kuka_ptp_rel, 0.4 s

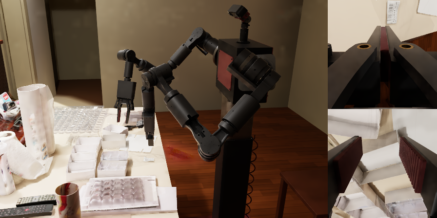R joints -46 87 96 -86 28 109 146, 545 -80 108, 15 28 -95, -91 41 -3, 42. L joints 49 65 -83 -102 -71 107 -53, 412 275 142, -5 -43 -90, -10 -90 43, 0. Camera 480 1493 745, -10 -93 -34, -99 10 0

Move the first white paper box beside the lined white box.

R: PTP_REL {A1 -2.55, A2 0.72, A3 2.56, A4 -3.30, A5 -0.61, A6 0.21, A7 0.65}
R: GRIP(44.0)
